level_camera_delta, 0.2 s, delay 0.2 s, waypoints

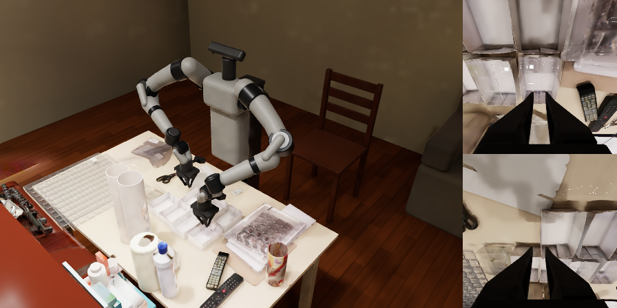R -198 1165 1457, 0 100 0, 78 0 -62, 22. L -105 1168 1208, 1 100 1, 76 0 -65, 21. Base. Camera 1254, 0 56 83, 100 0 0

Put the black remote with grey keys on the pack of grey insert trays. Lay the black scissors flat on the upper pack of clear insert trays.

R476504539501499500521 L514498458499488500521 B499500500
